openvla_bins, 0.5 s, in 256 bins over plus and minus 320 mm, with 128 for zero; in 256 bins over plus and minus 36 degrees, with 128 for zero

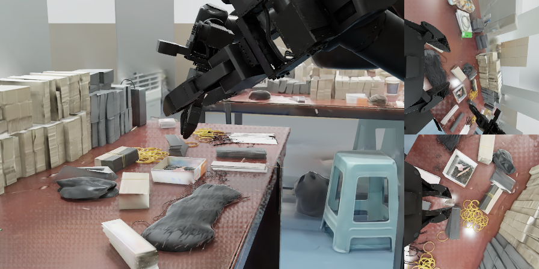R -43 -4 1269, -29 93 22, -22 -29 93, 25. L -32 -39 815, -64 43 64, 62 -20 76, 92. Camera 354, 0 -97 -23

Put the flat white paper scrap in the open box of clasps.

130 144 88 123 89 129 54 128 128 128 128 128 128 255
